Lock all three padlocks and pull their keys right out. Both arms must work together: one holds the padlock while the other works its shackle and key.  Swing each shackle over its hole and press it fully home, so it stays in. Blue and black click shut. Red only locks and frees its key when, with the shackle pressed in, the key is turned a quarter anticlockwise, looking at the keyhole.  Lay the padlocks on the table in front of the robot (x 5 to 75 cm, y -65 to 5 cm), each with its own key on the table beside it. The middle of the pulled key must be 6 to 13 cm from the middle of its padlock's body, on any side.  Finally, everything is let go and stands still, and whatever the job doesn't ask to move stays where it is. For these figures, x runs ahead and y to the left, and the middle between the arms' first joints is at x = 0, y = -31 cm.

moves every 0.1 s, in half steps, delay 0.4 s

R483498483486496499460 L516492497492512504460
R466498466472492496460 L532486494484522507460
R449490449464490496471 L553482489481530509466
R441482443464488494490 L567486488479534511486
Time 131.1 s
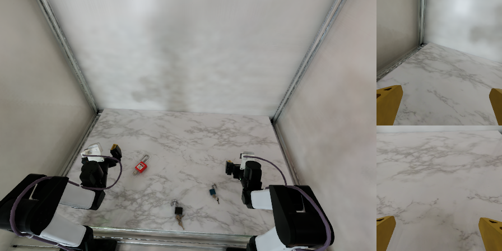C546 R567687369507547588600500493093 L406668375477511597596484525093

R453492443464494494495 L568502494477530511492
R458506432459498492500 L578508493477532511500
R458508428459500492500 L578504493479532511500
R462498434463500492500 L572494494485530511500
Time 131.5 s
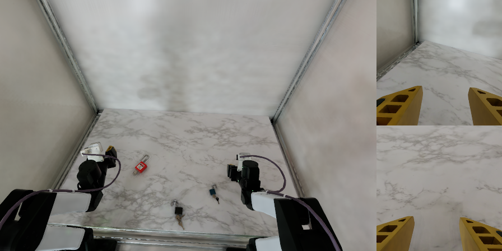C546 R560687364501557582600499499047 L409665373484515598597487518044

R464492436466500494500 L572486494489532511500
R464490434466500494500 L576486492488532509500
R464490436470500494500 L572484492490532509500
R466490436470500494500 L570480494492530506500
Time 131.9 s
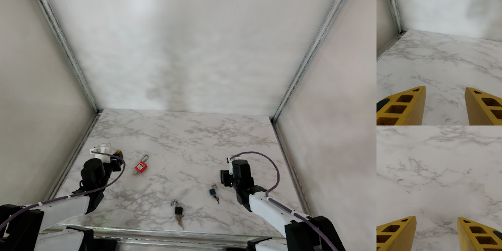C546 R549687355496571571600497509045 L419669371497527596600493505040

R473490444474502494500 L564480494494528506500
R477488451478504493500 L560476494496526506500
R482488459482504493500 L552474497498524504500
R492490468486506493500 L542470500502518502500
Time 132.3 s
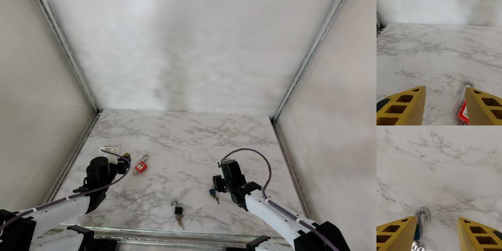C546 R540687345493582557599498516045 L429670369510536593600497491040

R497494476486504493500 L536468502502518502500
R499498480484504493500 L536468502502518502500
R497498484486502493500 L534466504504518502500
R493498482486500495500 L534466504504520502500
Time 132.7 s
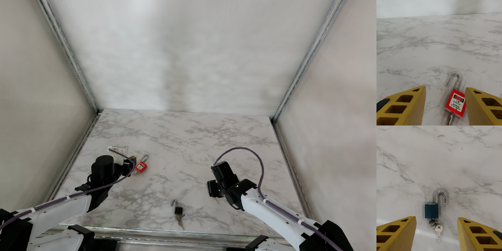C546 R534687338491588547598499520045 L436672367518542589598499480040

R491498483486498497500 L532468502504520502500
R489498483486498499500 L532468502504520500500
R487496483486498501500 L530468504504518500500
R489494485488498501500 L524466505504514500500
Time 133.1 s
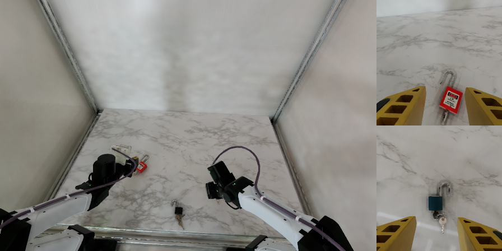C546 R533688335493591541598498520045 L439673366523545586597499475040

R493492488492500500500 L520466507506510500500
R496492492 L516466507508508500500
R498492494 L514468507508506500500
R498492494 L514466507508506498500
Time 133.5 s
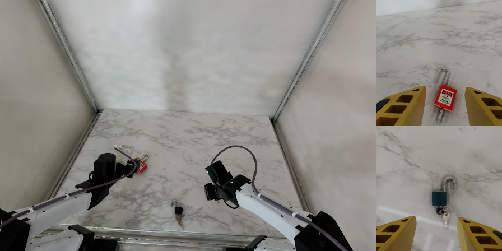C546 R532689334493593536598499522045 L442673365528547584595499468040

R498492494 L514466507508506498500
R498492496 L512468507508504498500
R500496498 L510476505506504498500
L506486502
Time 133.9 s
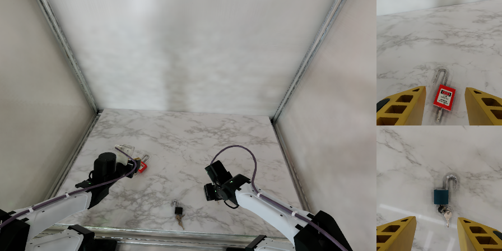C546 R531689333492593535598500522045 L442673365529548583594500467040

L502496500
hold
hold
hold
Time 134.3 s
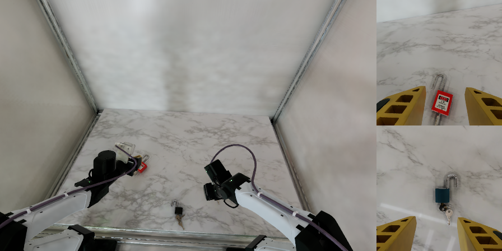C546 R531688333493594534598500522045 L444669366532545584594500465040

R501520512
R501538518
R502548526
R502548526
R505542524506498502500
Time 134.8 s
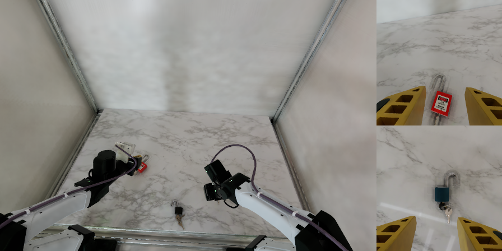C546 R531688332493594533598500521045 L444669366532545584593500464040

R503532522506498502500
R501526518506496502500
R503526516506496502500
R505526512506496502500
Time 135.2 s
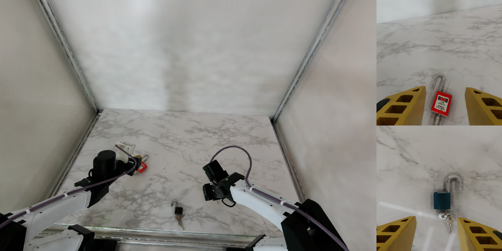C546 R531694334494595531598499521045 L444669366532545584593500464040

R507528512
R507528512
R505524512
R506518508
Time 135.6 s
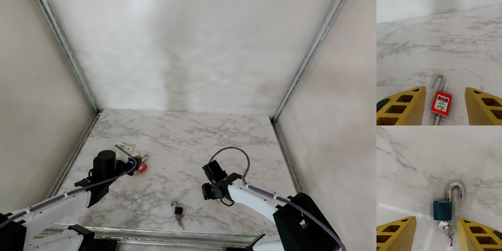C546 R530697336493595532598500521045 L444669366532545584593500464040

R506514506
R508512502
R510512499
R510512499
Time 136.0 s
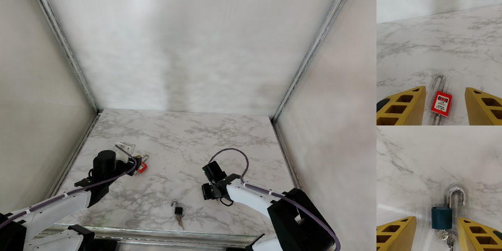C546 R530700337493595532598500521045 L444669366532545584593500464040

R510512499
R508510500
R504504502
hold
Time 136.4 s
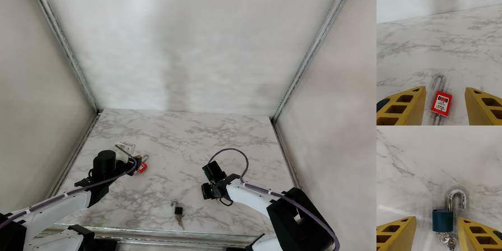C546 R530700338492594533598500521045 L444669366532545584593500464040

hold
hold
hold
hold
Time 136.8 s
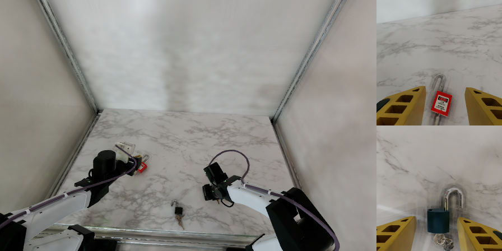C546 R531702338493594533597500522045 L444669366532545584593500464040

R500500498498502498460 L500500500516526537500
R500502498498502498460 L500500500532554572500
R500482500498502500477 L500500500550574599500
R500462500498502498477 L500500500559586613500
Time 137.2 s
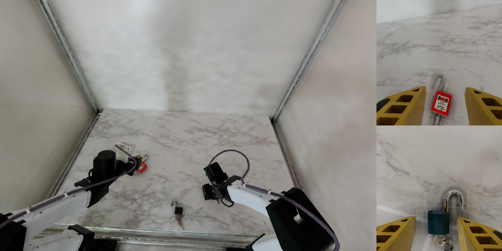C546 R531702338492594534597500523045 L444669366532545584593500464040

R496434506491496511477 L504500498567590616500
R491406517485490525490 L510502497571594616500
R489414519489490525490 L510502497555572587500
R483418517484484529490 L535506490544562560500
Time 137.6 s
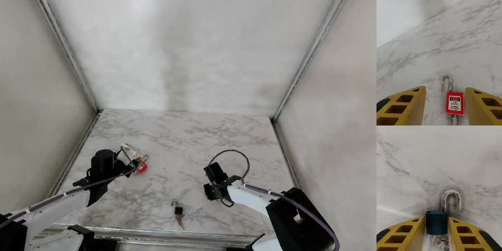C546 R531701338493594533597500523024 L444669366538544581578533446040

R477426511476478531490 L559506484532554538500
R476438505478480527490 L553506489524540525500
R478456507480482527490 L567506484519536517500
R476472493475480525490 L575504482519532513500
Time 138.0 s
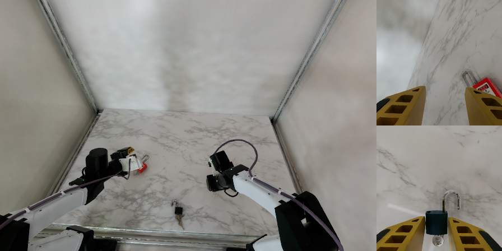C546 R532691343484594530597509522024 L444668366547543577526576441040

R476474499474480530490 L589508477519532511500
R480474503481484523490 L563506486514522507500
R482476495499460518490 L556506491516518507500
R481480485513434511490 L560506492518516507500
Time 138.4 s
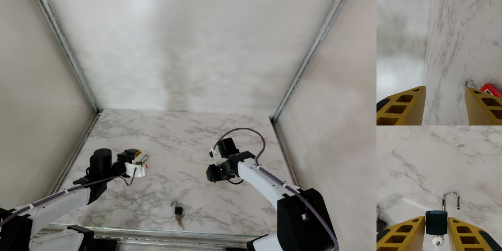C546 R530683347470593521593524527024 L453669363557542570504584447040

R485484485523414509490 L577510485521522509500
R487484491518430507490 L558508493516514507500
R488484493525426509490 L554500499520514507500
R487482491529420510490 L564494500522514505500
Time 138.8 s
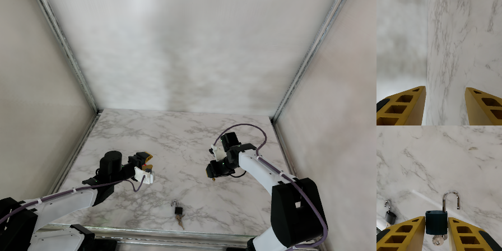C546 R528682349460591513587533535024 L465669358566540563493588452040

R487482491533408512490 L582496495524520505500
R488482493525428511490 L562496500520514503500
R487482491529426512490 L560494502522514503500
R487482489533420514490 L566494500524516503500
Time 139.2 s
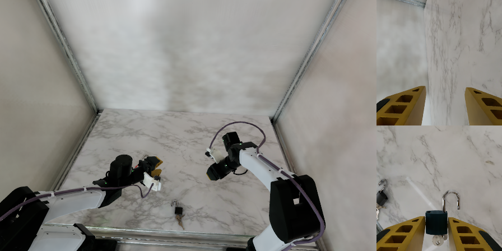C546 R528682349456589508569528567024 L476672354572539557483590459040

R487482489537410516490 L586498493526520502500
R487484489527428514490 L564498498522514501500
R485482489529428516490 L562498500522514501500
R485480487531428518490 L562498502524514499500
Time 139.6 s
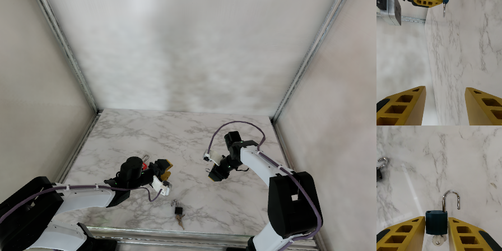C546 R528682349451587505539517591024 L487672351578537551477592468040

R485480487531428520490 L570500500522516499500
R487480485527436518490 L562504498520514501500
R487480485517450517490 L544500501516508499500
R487480485507468514490 L536500506516508499500
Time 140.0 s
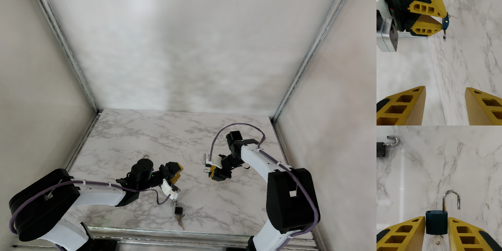C546 R528682349447585501503500600024 L498673348582535545472594479040

R487482485501482512490 L532506506516510499500
R487482483495490510490 L530510506516510499500
R489482483492494508490 L530510502514512499500
R489482483490496509490 L530506498512512499500
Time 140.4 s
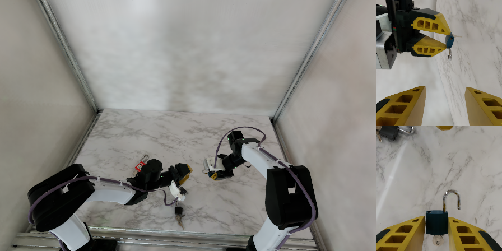C546 R528682349444583499475484596024 L506673347586532540470595489040

R491486485490498507490 L530504498512512497500
R493490488492500504490 L530506498512512497500
R497496490494500502490 L528510496510512499500
R498500494 L520510497508510500500
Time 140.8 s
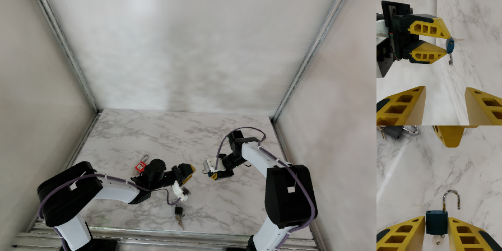C546 R527681349442581498470481594024 L510674348587530539469595495040

L516508497506508500500
L512510497504506500500
L510512499
L510512499
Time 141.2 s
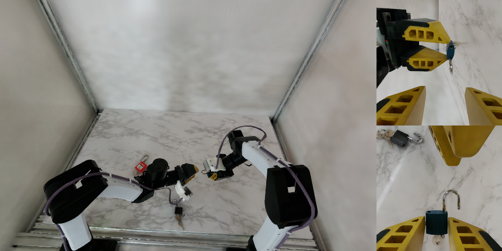C546 R526680347440580495470484594024 L513673348589528536469595501040

L508512500
L506510500
L504504500
L504498500
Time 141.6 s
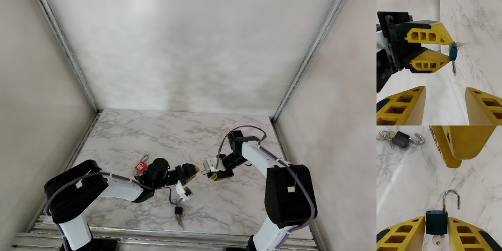C546 R526680347440580494470484594024 L513673348589528535469595503040

hold
hold
hold
hold
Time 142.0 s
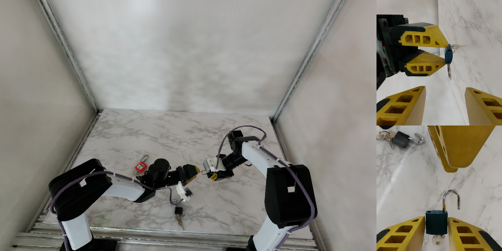C546 R526680347440580494470484594024 L514675348590528534469595503040

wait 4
R492488502 L498502500486494495500
R480476501 L498502500471488490500
R472474498 L498502500473488492500
R465478486 L498502502480490493500
R465482480 L496502506488490497500
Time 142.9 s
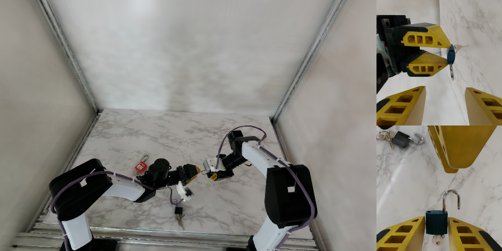C546 R526680347440580494470484594024 L514674348590527534470595504040

R467480482 L494502506492492498500
R477480487 L494502506494492498500
R488480495504504500490 L494502506494492498500
R496484498506504500490 L494502506494494498500
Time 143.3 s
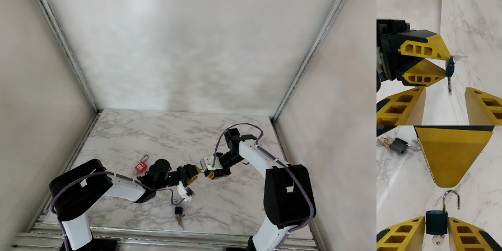C546 R522678347440580493469484594024 L515674347590527533473596495040

R500486500506504500490 L494502504496496500460
R500486500508502500490 L496502502498498500460
R500486500508502500490 L496500500500498500483
R498490498 L500492500
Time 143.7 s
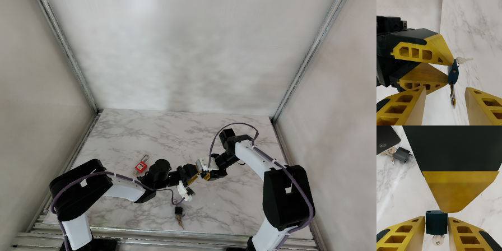C546 R519677346440579491469487594024 L515674347590527534474596492040

R498494496 L498496500
R498498496
R498498498 L498502498461490486497
R498496498 L498502498422478471497
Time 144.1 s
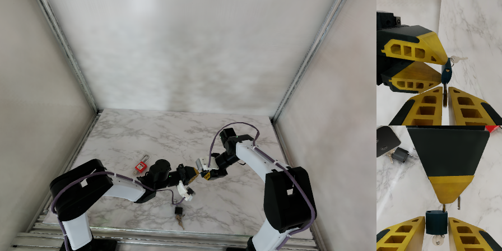C546 R519676346440580494470485594024 L515675348589528536474596491004

R500494500 L498502498389468458497
R500494502 L498502498371462452497
R500494504 L498502498361460446497
R500494506 L498502498356460444497
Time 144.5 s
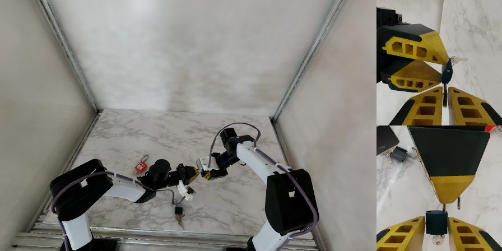C546 R519675346440580495471484594024 L515674348589527536477596484004

R500494508 L498500498354458445497
R501494510 L498500500354458445497
R499494510 L498500500354458445497
R499496512 L498500500352458443497
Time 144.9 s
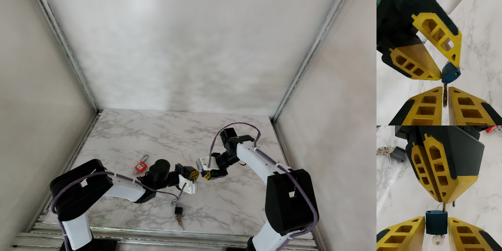C546 R519675346441580496471484594024 L515674347589527536504574432004

R497496514 L498500500352458443497
R497498514 L498500500352456445497
R495500516 L496500502354456445497
R495502516 L496500504354456445497
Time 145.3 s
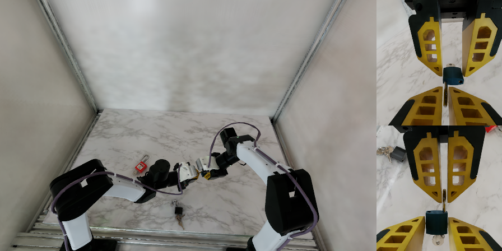C546 R519675346441580496471484594024 L515675347590527535533512406004

R495502516 L496500504354456445497
R495502516 L496500504355456447497
R495504516 L494502504398468462514
R497504518 L494502506441480479506
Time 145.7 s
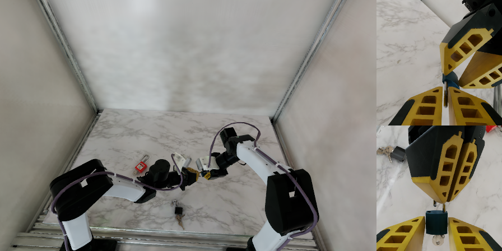C546 R519675346441581496471484594024 L515674346590527534544442431004

R499504516 L494504504480492495500
R503504510 L494504504504500504500
R504504506 L494504504508500506500
R502504504 L494504504508500506500
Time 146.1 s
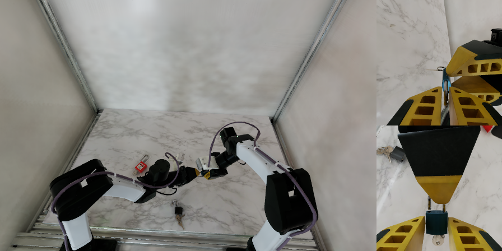C546 R519675347441580495471484594024 L515674347590527534533407486009

R502506500 L494502504508500506500
R502506500 L494504504508500506500
R502506500 L494504504508500506500
R502506500 L496502504508500506500
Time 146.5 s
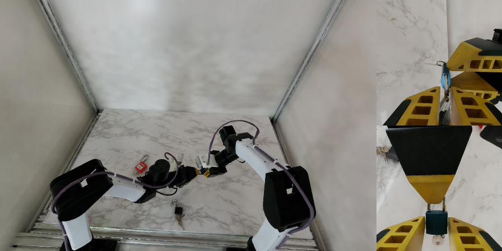C546 R519674349441580496471483594024 L515674347590527534531405492009

L496504502504500504500
hold
R504502498
R504502498
